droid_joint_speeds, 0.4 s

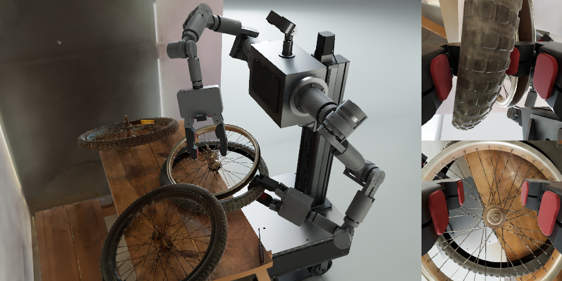R joints 20 98 146 55 -36 63 -19, 355 38 175, -5 30 -95, 90 -40 -17, 106. L joints -46 -91 81 -75 -127 90 48, 213 140 62, 63 -74 23, -1 29 96, 1. Camera 866 1477 1285, -28 -78 -56, -94 34 0

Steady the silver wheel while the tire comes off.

[0.02, 0.04, -0.11, -0.08, 0.12, 0.11, 0.05, 0.00, 0.00, 0.00, 0.00, 0.00, 0.00, 0.00, 0.00, 1.00]
